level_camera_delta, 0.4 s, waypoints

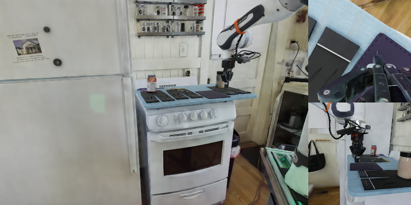R 449 202 991, 1 100 0, -72 0 -69, 1. Camera 311, -1 28 96, 100 4 0

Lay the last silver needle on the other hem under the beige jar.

R549500530500407500499
